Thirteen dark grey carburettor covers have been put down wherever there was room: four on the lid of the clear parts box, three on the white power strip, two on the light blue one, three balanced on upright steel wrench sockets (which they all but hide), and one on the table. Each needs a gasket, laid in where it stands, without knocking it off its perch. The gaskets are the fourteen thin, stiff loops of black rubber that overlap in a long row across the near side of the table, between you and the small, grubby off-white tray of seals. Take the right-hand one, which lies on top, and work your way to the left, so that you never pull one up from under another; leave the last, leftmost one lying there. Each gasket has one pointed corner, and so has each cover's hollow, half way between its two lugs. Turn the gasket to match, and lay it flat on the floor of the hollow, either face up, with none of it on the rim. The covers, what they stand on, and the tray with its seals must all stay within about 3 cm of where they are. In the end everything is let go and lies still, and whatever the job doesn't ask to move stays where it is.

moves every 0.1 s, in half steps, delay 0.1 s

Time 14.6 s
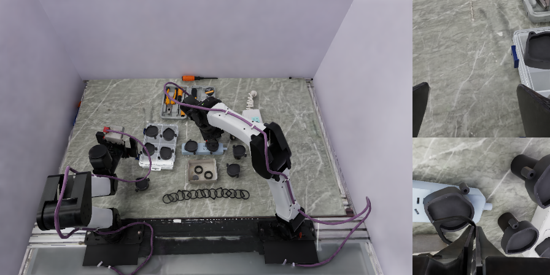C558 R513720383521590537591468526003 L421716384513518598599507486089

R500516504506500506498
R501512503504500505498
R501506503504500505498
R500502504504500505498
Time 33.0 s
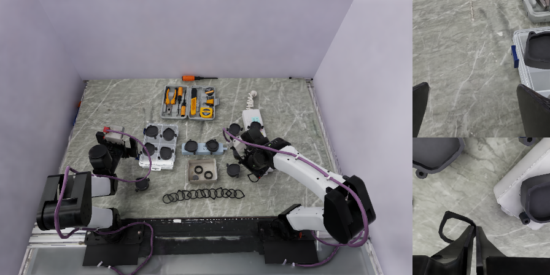C558 R551723350490596526562485577003 L421716384513518598599507486089

R524466552512450491498
R519468553513452493498
R513472551512456495498
R515472556514458496498
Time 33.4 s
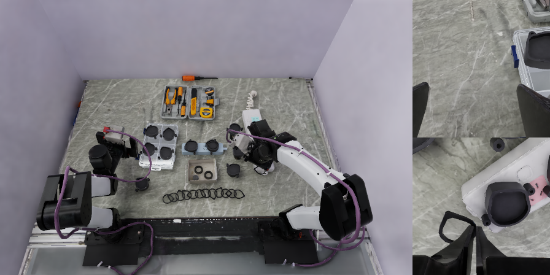C558 R556721356489596526543481588003 L421716384513518598599507486089

R507472549514468499498
R500474546513470500498
R498478542513474500498
R500480541512476502498
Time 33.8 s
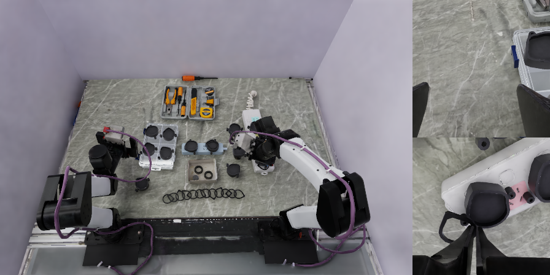C558 R558721360487595527530478593003 L421716384513518598599507486089

R501480539512480502498
R501480537512480502498
R500482534512482502498
R500484534512482502498
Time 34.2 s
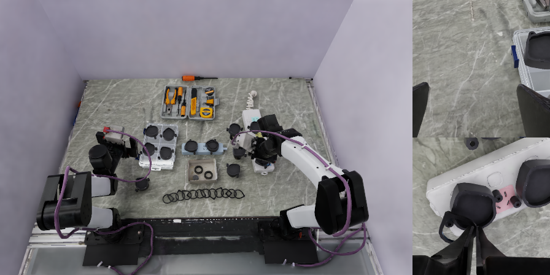C558 R559721364485595529522475594003 L421716384513518598599507486089

R498484529510486503498
R497486521508490502498
R494486515505494503498
R494486511504496502498
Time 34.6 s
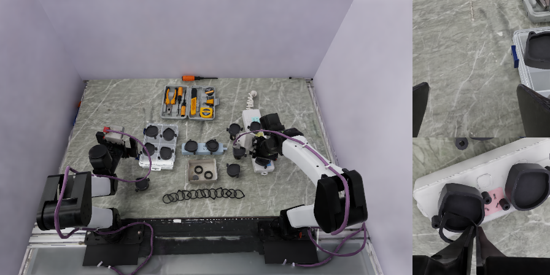C558 R560721366484594531517472594003 L421716384513518598599507486089

R495486509
R495486509
R495484509
R495486509
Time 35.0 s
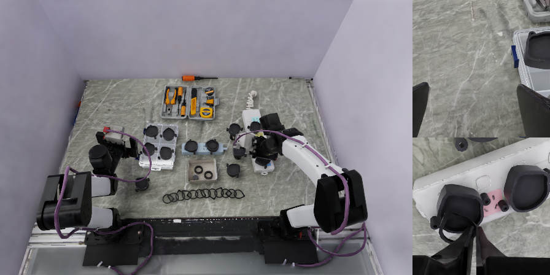C558 R560721366483594531517472594003 L421716384513518598599507486089

R497488505
R500496500
R502500496
R503502495
